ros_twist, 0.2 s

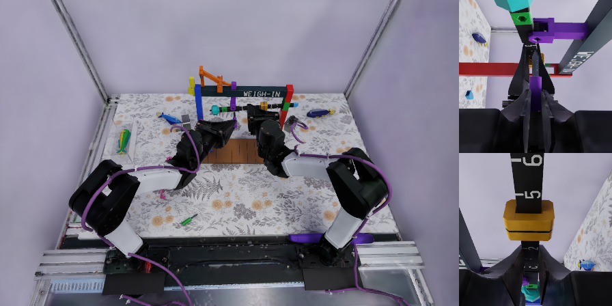R 442 -70 242, 100 -1 -1, -1 -11 -99, 16. L 370 2 246, 87 -50 0, 1 1 100, 12. Camera -199 42 899, 57 -4 -82, -3 -100 2

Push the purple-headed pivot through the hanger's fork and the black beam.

right_twist: {linear: {x: -0.001, y: -0.004, z: 0.007}, angular: {x: 0.01, y: -0.01, z: -0.02}}
right_gripper: {position: 0.000}
left_twist: {linear: {x: 0.015, y: 0.003, z: -0.004}, angular: {x: 0.00, y: 0.00, z: 0.01}}
left_gripper: {position: 0.000}
